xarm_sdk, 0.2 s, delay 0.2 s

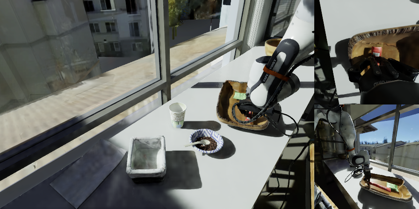R 369 -276 35, 1 -19 -98, 100 7 -1, 18. Camera 333 566 645, 48 -67 -56, -83 -55 -7
arm.set_servo_cartesian([369.3, -276.4, 35.1, -179.6, 11.0, 94.0])
arm.set_gripper_position(175)

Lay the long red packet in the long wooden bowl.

arm.set_servo_cartesian([369.3, -276.4, 35.1, -179.6, 10.9, 93.9])
arm.set_gripper_position(440)
